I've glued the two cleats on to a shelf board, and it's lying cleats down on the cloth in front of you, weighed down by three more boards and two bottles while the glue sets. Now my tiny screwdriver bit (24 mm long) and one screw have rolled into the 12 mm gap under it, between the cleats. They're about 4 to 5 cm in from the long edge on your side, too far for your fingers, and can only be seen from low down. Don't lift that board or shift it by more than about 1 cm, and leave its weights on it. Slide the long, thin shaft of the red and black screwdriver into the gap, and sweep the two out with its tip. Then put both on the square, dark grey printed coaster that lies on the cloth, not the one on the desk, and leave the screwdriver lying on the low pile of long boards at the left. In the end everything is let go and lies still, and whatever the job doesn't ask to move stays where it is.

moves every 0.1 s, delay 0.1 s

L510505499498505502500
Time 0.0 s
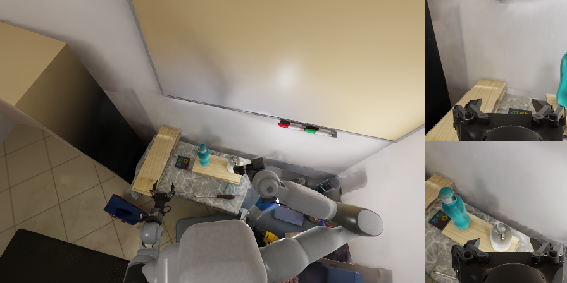C564 R530750340483582554596502527090e624703268 L427787329505528596600500494089e419763170

L520509498495510505500
L528513497493514507495
L532512497493515507495
L534512497493516507493
L534512497494516507495e463499520
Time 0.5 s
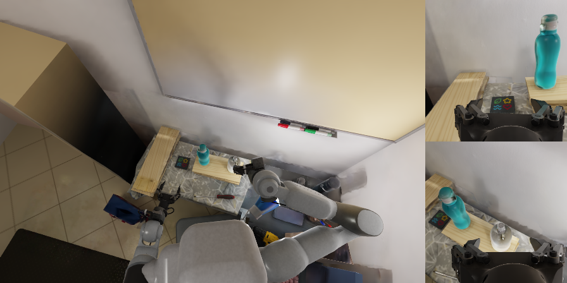C564 R530750340483582554596502527090e624703268 L440794327522540589596509472084e409763175

L533512497494516508494e463499524
L534514496492517508500
L533514497492517507494
L532513498493516507500
L532515497493516508494
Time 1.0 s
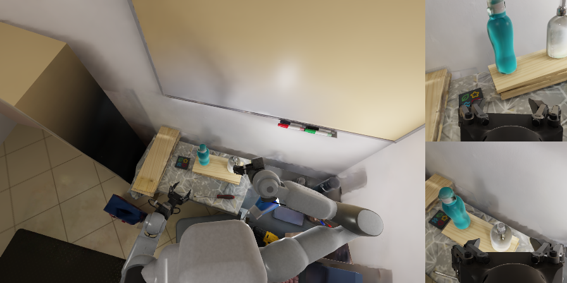C564 R530750340483582554596502527090e624703268 L459802324541557572580516442076e393764191

L533514497493516508500
L532514497493516508495
L532515496496517505500
L518510498495509506500
L518510499493508507495e609552493
